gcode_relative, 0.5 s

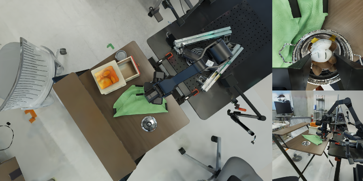R 378 1 29, 7 -8 -99, -60 -80 2, 35. Camera 505 -14 985, -2 -4 -100, -85 53 0

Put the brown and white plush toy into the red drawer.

G91 G1 X18.4 Y-17.4 Z78.9 A-0.5 B-1.2 C3.3 S24.8
